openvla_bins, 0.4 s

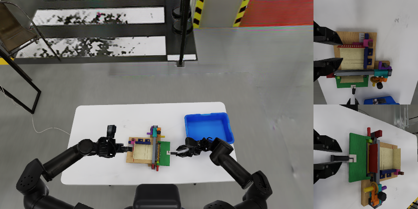R 146 320 1274, -66 35 66, 4 -86 50, 24. L -177 285 1191, 39 27 88, 92 -15 -36, 32. Camera 1339, -2 -49 -87

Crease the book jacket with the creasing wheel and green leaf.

128 127 128 128 128 128 59 128 128 128 128 128 128 80
